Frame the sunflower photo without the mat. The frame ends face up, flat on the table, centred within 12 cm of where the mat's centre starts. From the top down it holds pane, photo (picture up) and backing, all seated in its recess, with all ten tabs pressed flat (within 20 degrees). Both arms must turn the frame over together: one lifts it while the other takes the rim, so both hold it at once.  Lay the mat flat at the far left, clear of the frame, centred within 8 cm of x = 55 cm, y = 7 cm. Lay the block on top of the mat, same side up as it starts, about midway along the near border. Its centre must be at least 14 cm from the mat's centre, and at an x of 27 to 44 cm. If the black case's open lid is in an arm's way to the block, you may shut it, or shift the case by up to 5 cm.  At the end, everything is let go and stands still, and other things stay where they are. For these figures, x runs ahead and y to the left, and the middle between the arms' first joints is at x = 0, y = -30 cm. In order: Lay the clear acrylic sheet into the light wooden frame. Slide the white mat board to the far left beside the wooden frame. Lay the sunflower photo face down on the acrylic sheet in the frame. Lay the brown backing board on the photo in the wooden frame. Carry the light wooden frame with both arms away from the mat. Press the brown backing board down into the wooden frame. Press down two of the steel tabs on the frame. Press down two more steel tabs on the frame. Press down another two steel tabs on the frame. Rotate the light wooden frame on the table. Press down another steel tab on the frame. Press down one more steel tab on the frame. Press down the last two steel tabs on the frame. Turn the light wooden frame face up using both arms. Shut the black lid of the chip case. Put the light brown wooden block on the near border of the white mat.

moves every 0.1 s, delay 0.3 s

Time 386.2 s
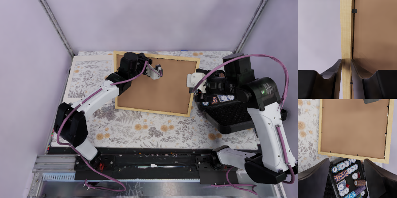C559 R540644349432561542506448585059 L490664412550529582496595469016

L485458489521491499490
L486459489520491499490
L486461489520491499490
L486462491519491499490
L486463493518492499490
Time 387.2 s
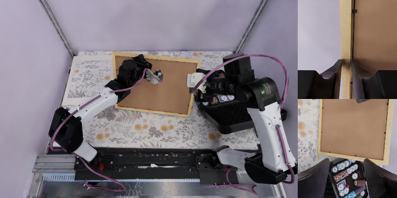C559 R540644349432561542506448585059 L489661407549520585497598479016

L486468500513492499490
L486472503511492498490
L486477505509493497490
L490483504506495496490
L494488503503497496490
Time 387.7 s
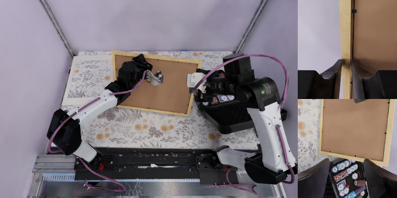C559 R540644349432561542506448585059 L489657405547515587495599486016

L498492501501499496490
L500494500500501496490
L501496500500501496490
L502496500500501497490
L502496500500501497490
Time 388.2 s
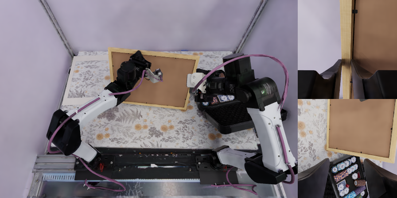C559 R540644349432561542506448585059 L486654406543510590495599491016

L502496500500501497490
L502497500
L502497500
L502497500
L501497500
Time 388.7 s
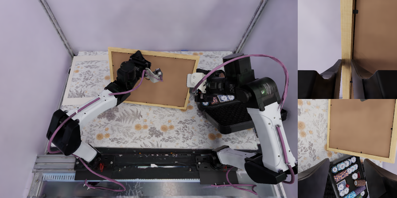C559 R540644349432561542506448585059 L486654406543509590497600491016

L501497500
L501497500
L500497500
L500498505
L500498511499501500490
L500499521
L501501530497500500490
L503508539495500501490
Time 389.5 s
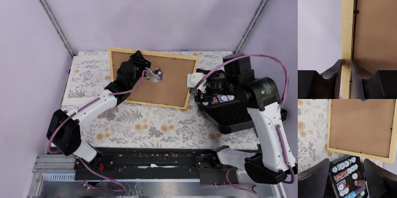C559 R540644349432561542506448585059 L486653407543509590498600491016

L507519543491501502490
L509525533490503503490
L510526529490503503490
L509524525490503502490
L510520525491503502490
